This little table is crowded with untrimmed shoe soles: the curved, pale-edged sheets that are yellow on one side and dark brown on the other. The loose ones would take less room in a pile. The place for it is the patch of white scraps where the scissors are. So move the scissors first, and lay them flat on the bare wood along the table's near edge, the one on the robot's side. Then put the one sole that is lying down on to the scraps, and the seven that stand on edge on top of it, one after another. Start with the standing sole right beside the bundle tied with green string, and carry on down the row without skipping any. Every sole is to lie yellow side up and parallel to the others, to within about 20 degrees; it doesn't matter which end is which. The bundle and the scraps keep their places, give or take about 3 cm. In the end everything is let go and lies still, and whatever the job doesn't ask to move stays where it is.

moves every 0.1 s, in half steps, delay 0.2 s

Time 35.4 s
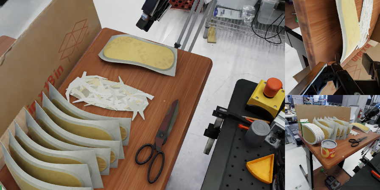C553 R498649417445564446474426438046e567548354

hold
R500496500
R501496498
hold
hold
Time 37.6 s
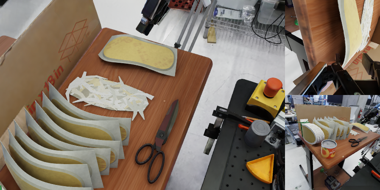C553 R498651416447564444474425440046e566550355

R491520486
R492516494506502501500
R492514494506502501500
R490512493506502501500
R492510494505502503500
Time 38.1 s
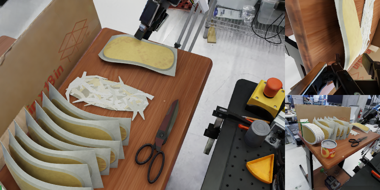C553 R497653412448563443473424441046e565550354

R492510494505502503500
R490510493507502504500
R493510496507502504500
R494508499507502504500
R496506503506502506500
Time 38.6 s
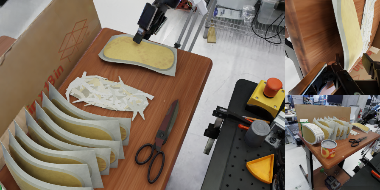C553 R496655410448564443472425440046e564549353

R497504505506502506500
R497504505506502506500
R496504507506502506500
R495502504504502505500
R494500503
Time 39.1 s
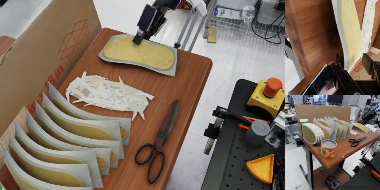C553 R496655410448564444472425440046e564549352

R495500502
hold
hold
hold
hold
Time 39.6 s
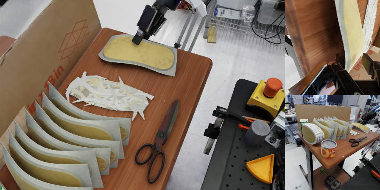C553 R495655410447564445473426439046e564548352

hold
R500500500500500500460
R500500500500500500460
R500496500500500500460
R499494497500500500468
R496482491500500500478
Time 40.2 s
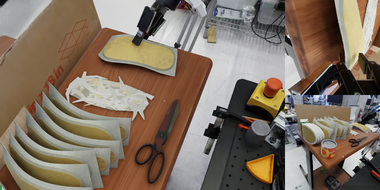C553 R495655410447564445473426439027e564548352

R497480485501500498482
R493458467496498498487
R492440452492496498493
R480446435488492498494
R473454420483490498494
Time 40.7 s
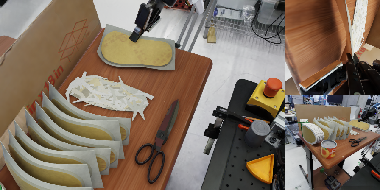C553 R492649407445562444476424439006e565544350

R467468410480490499494
R479482430483492498494
R479490430483492498494
R475492428480492499495
R469490422479492500495
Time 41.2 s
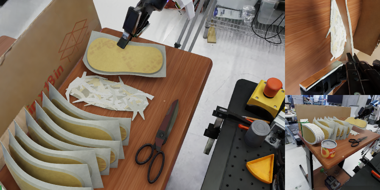C553 R485643394446557438481420443006e563540345

R471490435482494499494
R472500446485496499495
R477508458488496498495
R479514466489498499495
R481518472490498497495
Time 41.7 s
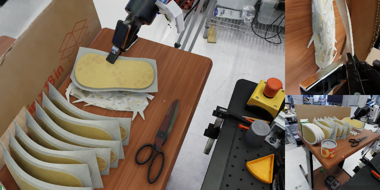C553 R479643382449552431485416448006e562540344

R484520480490498497495
R486520484492500498495
R487518491493500496495
R488520496
R491522500
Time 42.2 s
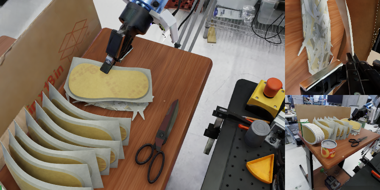C553 R476646376449549429487414451006e560542343

R492524502
R493524505
R492520507
R491516509
R491512509
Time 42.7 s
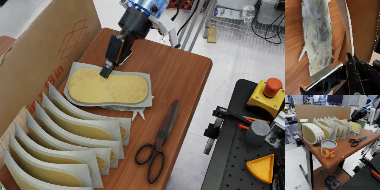C553 R476648375449548428486413452006e560543343

R490510510
R493510510
R495506509
R499504506
R500498504
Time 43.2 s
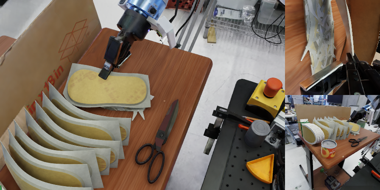C553 R475649375450548428486414452006e559544343

R503496504
R504494500
R504494497
R505494496
R503496495
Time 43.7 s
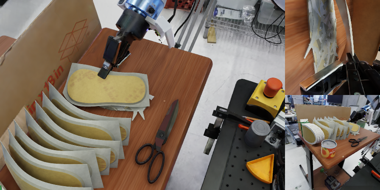C553 R475650377450549429485414452006e559546344

R502496496
R501498498
R503498499
hold
R503498499500500500533
